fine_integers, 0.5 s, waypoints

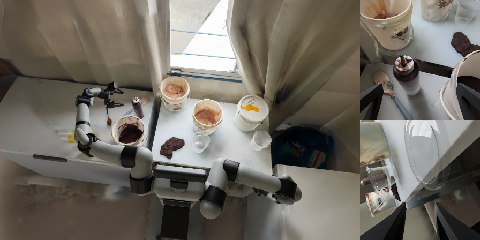R 154 -434 46, 62 64 -45, -39 -25 -89, 35. L 482 391 292, 19 -79 -58, -97 -23 0, 85. Camera -164 -1 1346, 46 3 -89, 11 -99 2
15382,-43394,4558,-18689,8746,-4147,3451,48235,39131,29227,18662,-14738,9640,8478

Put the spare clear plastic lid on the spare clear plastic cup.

14614,-47181,1499,-16333,8843,-7043,3600,48235,39131,29226,18662,-14740,9640,8562
